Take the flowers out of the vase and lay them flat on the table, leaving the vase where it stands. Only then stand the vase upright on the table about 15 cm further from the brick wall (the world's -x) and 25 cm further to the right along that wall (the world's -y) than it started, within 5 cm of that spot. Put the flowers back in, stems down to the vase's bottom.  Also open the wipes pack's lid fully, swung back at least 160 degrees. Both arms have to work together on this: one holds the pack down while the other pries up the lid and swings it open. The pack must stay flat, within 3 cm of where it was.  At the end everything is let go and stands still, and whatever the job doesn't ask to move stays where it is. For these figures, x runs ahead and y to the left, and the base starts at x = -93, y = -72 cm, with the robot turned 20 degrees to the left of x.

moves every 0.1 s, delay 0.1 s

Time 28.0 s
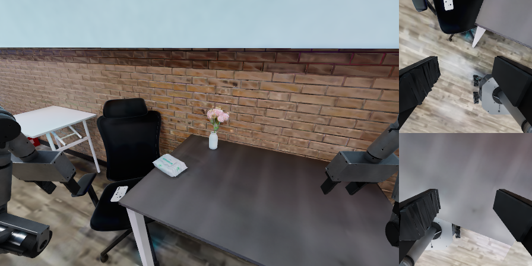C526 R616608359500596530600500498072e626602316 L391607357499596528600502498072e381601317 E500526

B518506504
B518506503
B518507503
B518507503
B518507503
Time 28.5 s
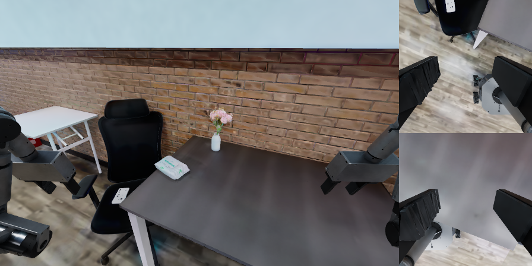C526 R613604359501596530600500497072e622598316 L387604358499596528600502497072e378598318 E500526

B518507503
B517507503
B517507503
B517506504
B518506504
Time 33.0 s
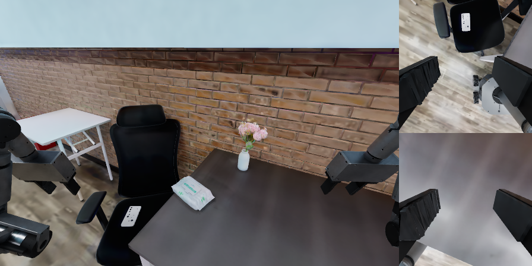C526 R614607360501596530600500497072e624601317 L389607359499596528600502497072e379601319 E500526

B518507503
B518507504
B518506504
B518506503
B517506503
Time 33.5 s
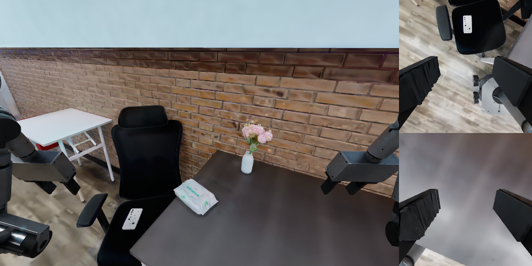C526 R615607360501596530600500497072e624601317 L390607360499596528600502497072e380601320 E500526

B517507503
B517507503
B518507504
B518507504
B518506503
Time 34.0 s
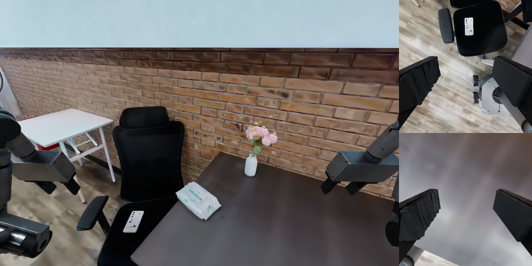C525 R615606360501596530600500497072e624600317 L390605360499596528600502497072e380599321 E500526

B518506503
B518506503
B518507503
B518507503
B518507504
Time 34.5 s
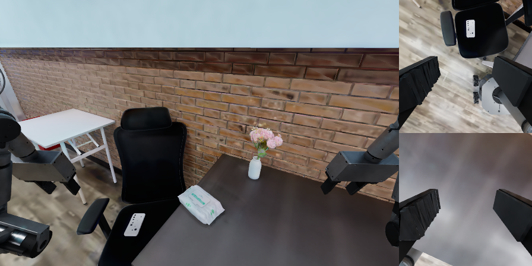C526 R614604360501596530600500497072e623598317 L389603359499596528600502497072e379597319 E500526

B518507504
B518506504
B518506503
B518506503
B518507503
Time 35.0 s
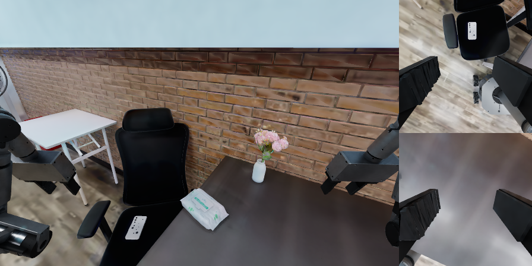C527 R610607360501596530600500497072e619601317 L385606359499596528600502497072e375600320 E500526

B518507503
B517507504
B517507503
B513505502
B508503502
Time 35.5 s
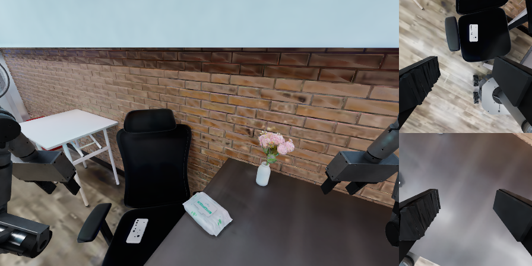C526 R615607360500596530600500498072e624601316 L389606357499596528600502498072e380600316 E500526

hold
hold
hold
hold
R484507501502497501483 L520507503500497497500
R468514503503494501483 L540514507500494495500
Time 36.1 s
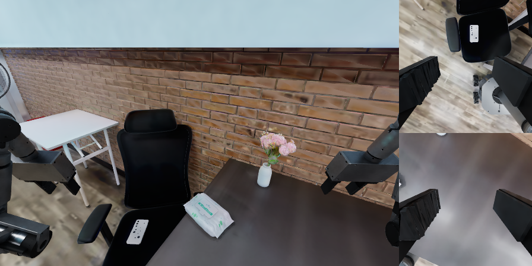C526 R615605357500595531600501498061e624600313 L395605358500596528600500499072e386599317 E500526

R460519503504493501495 L550516507499493494500
R456520503504492501500 L553517507499493494500
R455520502504492502500e482518486 L555517507500494494500e528509494
R455520502504492502500e485517484 L555517507499493494500e526508494
R455520501503492501500 L554517506499493495500
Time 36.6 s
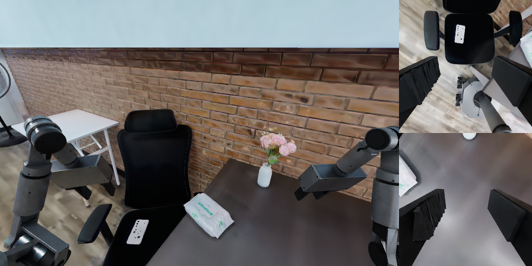C526 R594614360493592538599503511057e614608307 L422612362507596528599489511072e400604315 E500526

R455519501504492501500 L554516506500493495500
R455519501504492501500 L554516506499493494500
R455520501503493501500 L555516506499494494500
R455520501504493502500 L554516506499494494500e517500496
R455520501504492502500 L554516506499493494500e513498498
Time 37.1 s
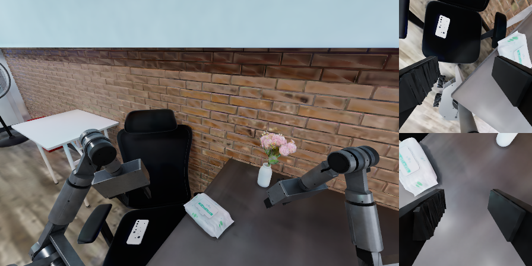C526 R567625362484588545596504528057e603616297 L455623366515595529593477527072e416607311 E500526

R456521501503492501500e491508486 L552517507500493495500
R456521501504492501500e492507487 L553517507500493494500
R456521502504491501500 L553518507499492494500e515495500
R456522502504491501500 L553518508499492494500e512492504
R457523503505491502500 L551519510500491493500
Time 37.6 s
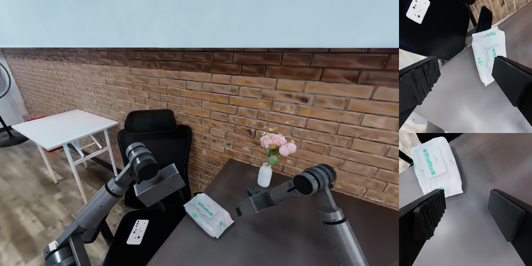C526 R542636364474583549590503543057e598621290 L484632370522593531585466541072e425605309 E500526

R458524504505490502500 L551520510499490492500
R463525505506489501500 L548523511499490492500e514492502
R467524506506489501500e507502498 L544524513500489491500e509491504
R479517504503493501500e509500503 L527518511500492494500
R490510503502496501500 L514511506499495496500
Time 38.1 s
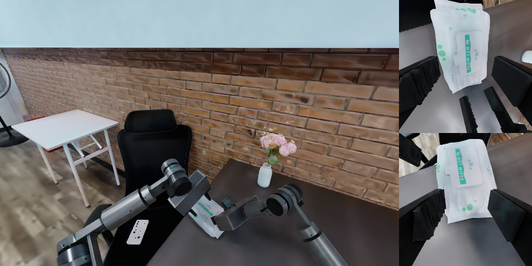C526 R523649366463578550581501559057e597623285 L508644376530589535569455556072e432602309 E500526

R496504502 L506506502499497498500
Le496497505
Le495497505
L498499501
L500499501
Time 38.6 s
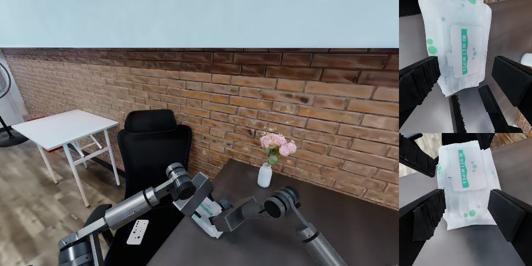C526 R522649368461576552580500560057e598623286 L510645377531588535567454558072e432601310 E500526

hold
hold
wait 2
R500507500500499499500 L500502501
R501513500 L501505502
R502513500500499500500 L501506502
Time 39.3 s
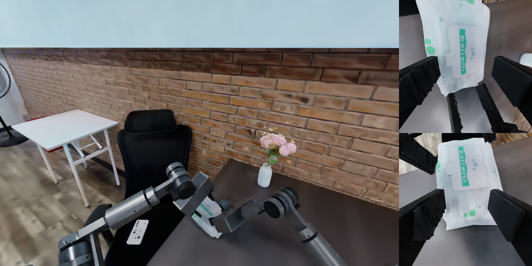C526 R522651368461576551579500561057e599623285 L510646378531588535566453559072e432600311 E500526

R501512500 L502507502501499501500e492493510
R500510499 L502506502e490491512
R500508499 L499506503
R501509500e506500501 L500505502
R501509500e506500501 L500505501
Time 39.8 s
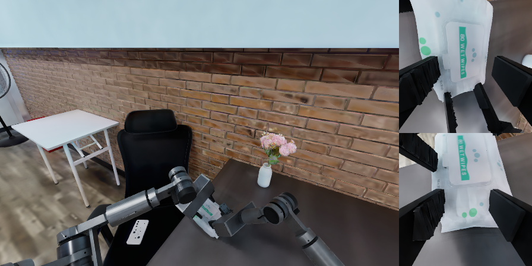C526 R522655369460575552579500561057e600624284 L511649379530588537566453558072e430599313 E500526

R501507500 L500505500e491493509
R500505499 L500504500e490491512
R501504499 L498502502
R501503499 L499501501
R501503499
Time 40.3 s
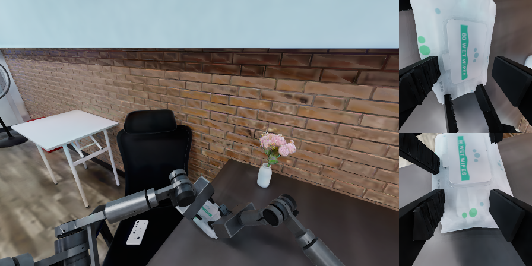C525 R521656369459575552579501561057e601624284 L510651379530588537566453558072e428597316 E500526

R501503499 Le497496504
R501503499 Le497496505
R501503499
R501503499
R501503499
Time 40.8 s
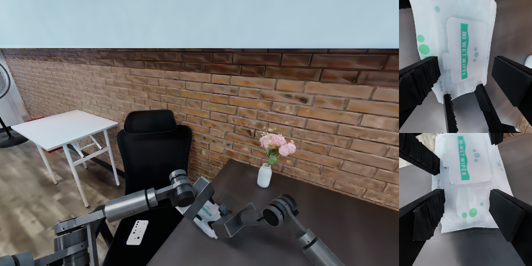C525 R521656369459575552579501561057e601624284 L511651379530588537566453559072e427596317 E500526

R501503499
R501503499
R501503499
R501503499
R501503499
R501503499 L500501502
R500503499 L500501504499501499500
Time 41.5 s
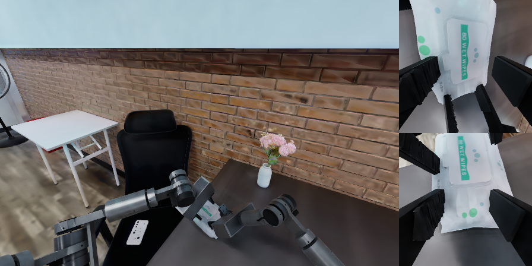C525 R521656369459575552579501561057e601624284 L511651379530588537566453558072e427595317 E500526

R500503499 L502500504
R501503499 L502500504e499490508
R501503499 L503499503e498488510
R501504499 L501498504
R501503498 L502496504
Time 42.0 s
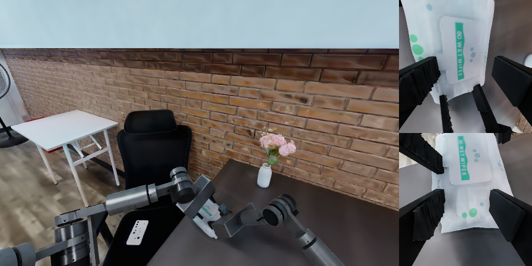C525 R521656369459574552579501561057e601624284 L512651380531589535567454558072e426592320 E500526

R501503498 L502495503
R501503499 L502492502501500498500
R501503499 L502489502503501497500e489496507
R501503498 L504486505507502495500e483497507
R500503498 L505484508509504494500
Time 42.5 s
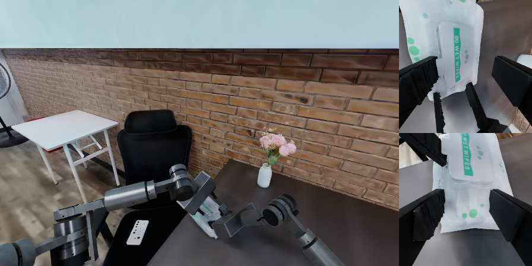C525 R521656370459574553579501561057e601624284 L515644383536584540565446554072e424591321 E500526

R500503499 L510485511512507494500
R501503499 L514487515515508493500
R501503498 L515495517516508493500
R501503498 L516502518517508494500
R501503499 L514509515516507494500
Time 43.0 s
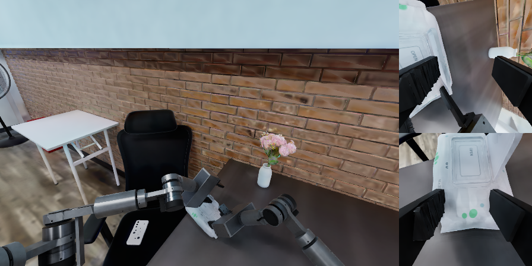C525 R521656370459574553579501561057e601624284 L523638392554563555561425526072e418595320 E500526

R501504499 L511514513514505494500
R501503498 L507517508508503496500
R500503498 L504517504504501498500
R501503499 L502511502
R501503499 L500508500e499499501
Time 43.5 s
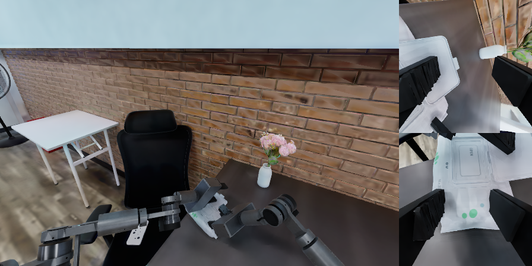C525 R521656370459574553579501561057e601624284 L528644396562551561557418510072e418601315 E500526

R501503498 L500503500e498497503
R501503498
R501503499
R500503499
R500504498
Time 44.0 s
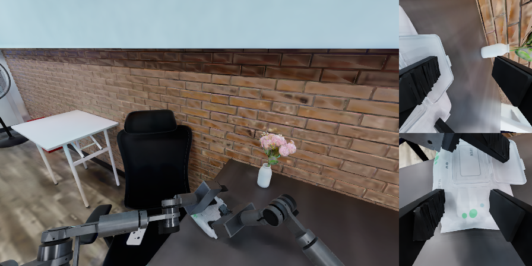C525 R521656369459574553579501561057e602624284 L528646395562551560557418511072e417601315 E500526

R501503498
R501503499
R501503499
R504491498501500499516 L495487495500500498500
R507479498503501500516 L490472491500499497500
R521475505509507502500 L484466502499497493500
R533473512514511504500 L480464513498496488500
R543478517514512504500 L484475515498496490500
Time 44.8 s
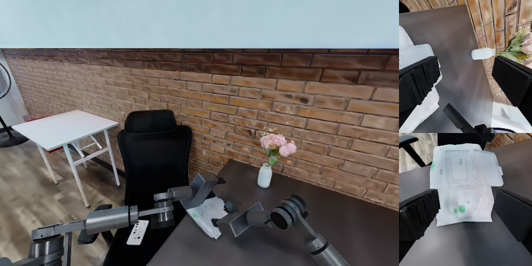C525 R530647371463567564584495554072e606625279 L522631397565544562547413513072e411601316 E500526

R549482522514513504500 L490487513498497494500
R550484526514512504500 L496495507499499497500
R550486527512511503500 L499500502
R550487529512510503500
R549488531512510503500
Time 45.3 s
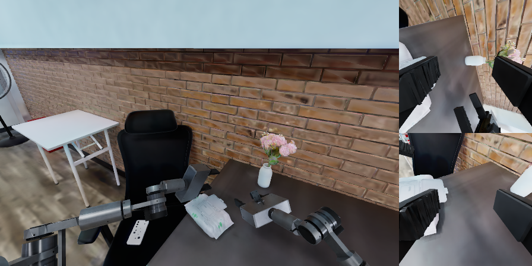C525 R556636386475543587594491532072e617626269 L519627400566541563542410515072e407601317 E500526

R549490532511511502500
R548490533512511503500
R547490534514511503500
R546492535514512503500
R538494535515514504500
